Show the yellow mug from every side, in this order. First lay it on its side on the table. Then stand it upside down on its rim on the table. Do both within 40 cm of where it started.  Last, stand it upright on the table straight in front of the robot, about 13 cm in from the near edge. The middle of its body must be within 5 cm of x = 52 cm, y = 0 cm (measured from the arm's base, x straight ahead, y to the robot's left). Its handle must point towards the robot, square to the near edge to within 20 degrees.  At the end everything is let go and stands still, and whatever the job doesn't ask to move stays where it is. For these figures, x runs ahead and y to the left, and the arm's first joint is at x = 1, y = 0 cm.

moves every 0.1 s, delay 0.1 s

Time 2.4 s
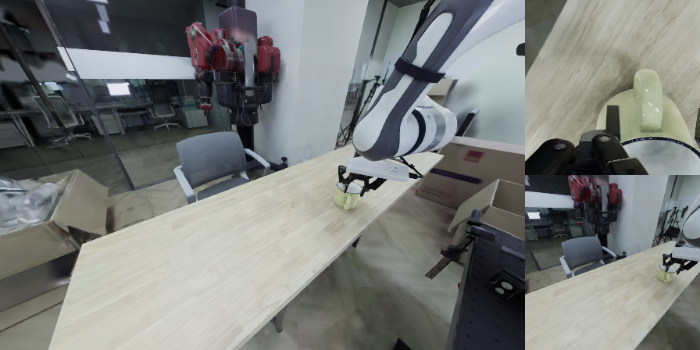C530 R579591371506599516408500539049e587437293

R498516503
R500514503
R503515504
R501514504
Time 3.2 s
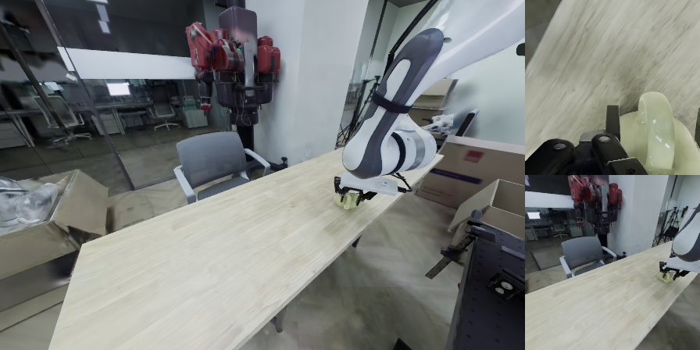C530 R580600372507599516408500539049e583444300

R500509502
R500508502
R500504502
R499502501
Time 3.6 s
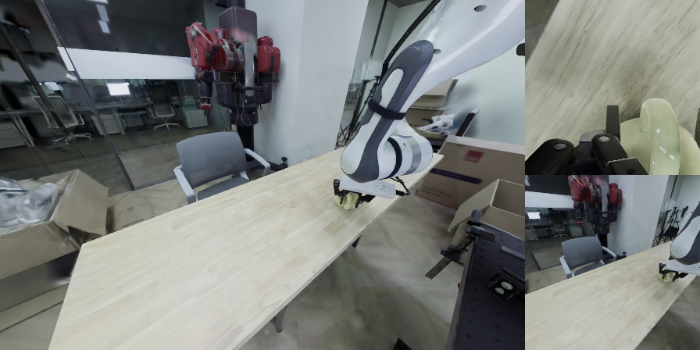C530 R580603372507598516408500539049e583446302

hold
hold
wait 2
R500501501500500500460
R500500501500500500460
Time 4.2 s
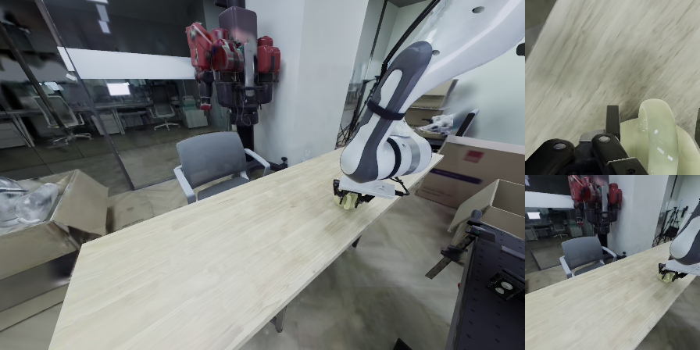C530 R579603372507598516408500539047e583446302

R500500501499500500460
R500500500499500500462
R500500500500500500471
R501500500500500500481
